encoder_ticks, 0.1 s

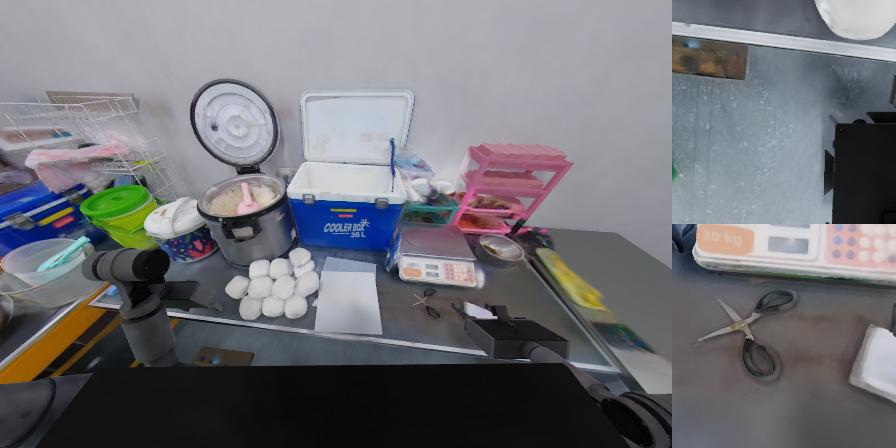R joints 66 -70 -68 -138 28 64 3, 407 -409 194, 81 -2 -59, -3 -100 0, 92. L joints -107 -99 100 -139 16 144 2, 416 403 182, 23 1 -97, 1 -100 -1, 92. Torso joints 666. Base. Camera 139 -2 746, 77 -1 -64, -1 -100 0
2794,1254,1280,475,2366,2776,2077,92,835,918,3189,463,2228,3681,2068,92,666,0,0,2048

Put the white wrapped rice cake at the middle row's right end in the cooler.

2794,1254,1280,475,2366,2776,2077,92,835,918,3189,463,2228,3681,2068,92,666,8,-6,2050
